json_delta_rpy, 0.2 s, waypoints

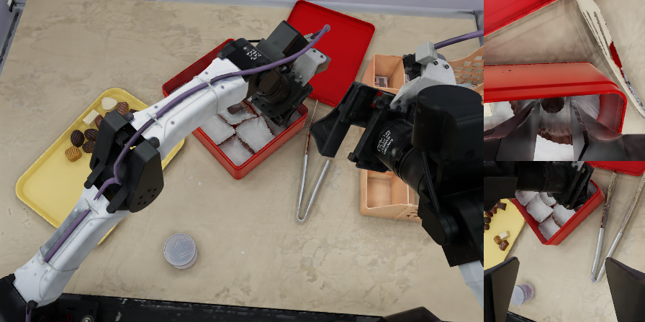R 282 -177 263, 76 34 -56, 8 -90 -43, 87. L 433 -99 25, 24 -39 -89, -70 -70 12, 33. Camera -3 -43 808, 38 2 -92, 7 -100 1

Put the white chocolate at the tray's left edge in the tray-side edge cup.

{"right": {"position": {"x": 0.1, "y": -0.1, "z": 0.2}}, "left": {"position": {"x": 5.1, "y": -1.5, "z": 77.9}, "rotation": {"roll": -5.3, "pitch": -6.1, "yaw": 0.8}, "grip": 0.37}}
